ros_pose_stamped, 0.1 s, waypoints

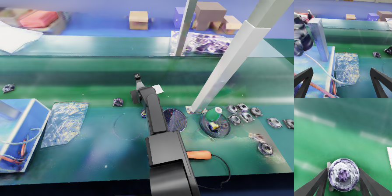R 660 -148 16, 58 20 -79, 33 -94 0, 53. L 357 239 261, 94 -1 -35, 0 -100 4, 99. Camera 258 -157 541, 59 -5 -81, -4 -100 3
right_pose: {position: {x: 0.6596, y: -0.1476, z: 0.0156}, orientation: {x: -0.933, y: -0.158, z: -0.319, w: 0.053}}
right_gripper: {position: 0.0533}
left_pose: {position: {x: 0.3573, y: 0.2388, z: 0.2612}, orientation: {x: 0.820, y: 0.012, z: 0.572, w: 0.013}}
left_gripper: {position: 0.0993}

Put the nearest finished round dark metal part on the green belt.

right_pose: {position: {x: 0.6596, y: -0.1441, z: 0.0164}, orientation: {x: -0.932, y: -0.164, z: -0.317, w: 0.054}}
right_gripper: {position: 0.0352}
